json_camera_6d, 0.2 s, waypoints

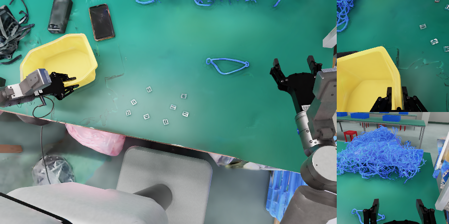R 298 -118 595, -1 -88 48, 99 -8 -12, 70. L -319 -99 844, 68 -27 68, 35 94 2, 18. Camera 873, -12 -22 -97
{"right": {"position": [0.298, -0.118, 0.595], "rotation": [-0.142, -0.477, -0.867, 0.990, -0.075, -0.120], "gripper": 0.070}, "left": {"position": [-0.319, -0.099, 0.844], "rotation": [0.641, -0.228, -0.733, 0.353, 0.935, 0.018], "gripper": 0.018}}

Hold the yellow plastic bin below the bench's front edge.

{"right": {"position": [0.298, -0.118, 0.595], "rotation": [-0.142, -0.477, -0.867, 0.990, -0.075, -0.120], "gripper": 0.070}, "left": {"position": [-0.320, -0.098, 0.845], "rotation": [0.640, -0.232, -0.732, 0.354, 0.935, 0.013], "gripper": 0.043}}
